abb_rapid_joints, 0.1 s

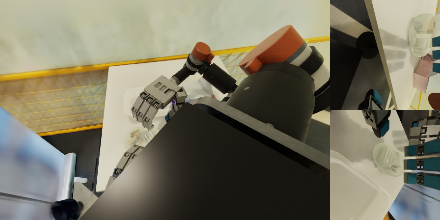R joints 120 -71 85 82 114 -86 102, 355 -322 126, 6 18 -98, -55 -82 -18, 50, tips -99 -59 140, -109 -125 141, -80 -139 137, -54 -155 134. L joints -81 -107 -44 48 -145 -54 -22, 242 -114 35, -7 -47 -88, 77 -59 25, 143, tips -106 37 147, -156 203 129, -126 220 127, -95 236 126. Torso joints 497. Base. Head -52 53. Camera 104 -51 690, 38 -47 -80, -79 -62 -1
T_ROB_R: MoveAbsJ [119.8,-70.8,84.6,81.5,114.0,-86.0,102.4], vmax, fine, tool0;
T_ROB_R: g_MoveTo 49.7;
T_ROB_R: Set_thumb [-99.2,-59.1,140.0];
T_ROB_R: Set_index [-108.6,-125.1,141.2];
T_ROB_R: Set_middle [-80.2,-138.6,137.1];
T_ROB_R: Set_ring [-53.9,-155.0,134.0];
T_ROB_L: MoveAbsJ [-80.7,-107.1,-43.6,48.0,-145.3,-54.2,-22.4], vmax, fine, tool0;
T_ROB_L: g_MoveTo 143.1;
T_ROB_L: Set_thumb [-105.8,36.5,146.8];
T_ROB_L: Set_index [-155.6,202.5,128.5];
T_ROB_L: Set_middle [-125.8,219.9,127.5];
T_ROB_L: Set_ring [-95.3,235.8,126.1];
Set_torso [496.8];
Set_base [0.0,0.0,0.0];
Set_head [-52.0,53.3];

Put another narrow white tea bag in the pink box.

T_ROB_R: MoveAbsJ [126.4,-76.4,79.9,73.8,111.6,-85.9,100.8], vmax, fine, tool0;
T_ROB_R: g_MoveTo 51.5;
T_ROB_R: Set_thumb [-99.0,-59.0,140.1];
T_ROB_R: Set_index [-108.2,-124.5,141.0];
T_ROB_R: Set_middle [-79.8,-138.0,136.9];
T_ROB_R: Set_ring [-53.5,-154.4,133.7];
T_ROB_L: g_MoveTo 143.9;
T_ROB_L: Set_thumb [-106.4,36.1,146.9];
T_ROB_L: Set_index [-155.5,202.4,128.6];
T_ROB_L: Set_ring [-95.5,236.0,125.9];
